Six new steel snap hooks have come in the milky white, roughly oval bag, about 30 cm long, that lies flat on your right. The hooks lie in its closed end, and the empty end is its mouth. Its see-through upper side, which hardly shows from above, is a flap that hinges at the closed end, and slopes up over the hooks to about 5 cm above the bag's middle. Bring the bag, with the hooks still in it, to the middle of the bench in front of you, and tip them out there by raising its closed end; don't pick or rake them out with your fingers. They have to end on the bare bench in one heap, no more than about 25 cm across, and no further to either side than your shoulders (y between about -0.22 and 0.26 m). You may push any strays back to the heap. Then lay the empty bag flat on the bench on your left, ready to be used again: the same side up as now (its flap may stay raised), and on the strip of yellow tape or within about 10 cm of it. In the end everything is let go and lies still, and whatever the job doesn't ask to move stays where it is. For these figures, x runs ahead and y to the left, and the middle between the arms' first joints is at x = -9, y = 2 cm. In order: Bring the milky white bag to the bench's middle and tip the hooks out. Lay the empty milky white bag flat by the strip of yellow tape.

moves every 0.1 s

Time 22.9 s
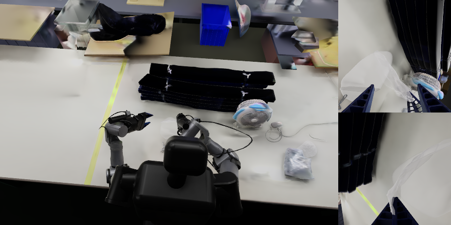C556 R523777417486572568516569429002e585755340 L482771415559554560531417546056e439773325

R486468512 L527491501488490479490
R486468512 L526489503489490478493e510504497
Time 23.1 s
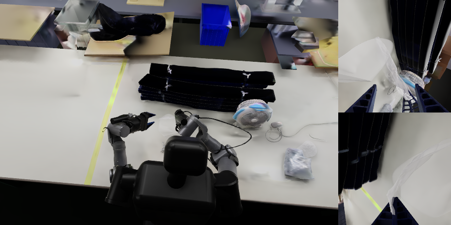C556 R520771420486572568516569430002e582751344 L488769416563550559513418555050e443774325

R488474510 L525488503489489478490e505504494
R490479508e495476516 L525492501488490480493
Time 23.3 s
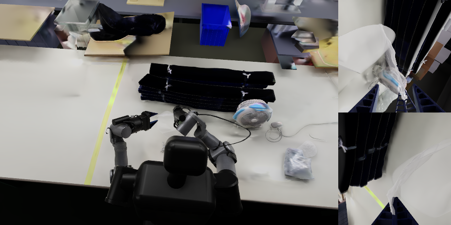C556 R517766422486572568515569429002e580747348 L492767416565546560496423563043e444775324

R495490504e503481511 L525492501490491481491
R500496503 L522491501491491482494e510505492
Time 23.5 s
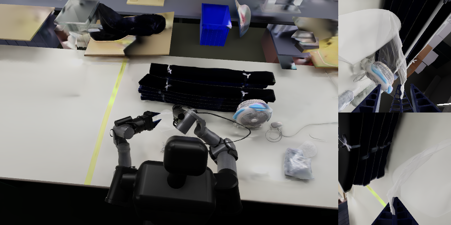C556 R517764423486572568515569430002e580744350 L497765417567542562481430568038e448776323

L513495500495495490500e498502494
L505500498
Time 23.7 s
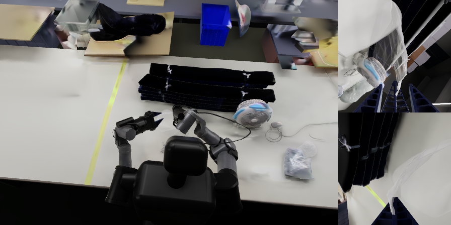C556 R517764423486572568516569430002e580744350 L499764417567540562475433570036e448776322

hold
hold
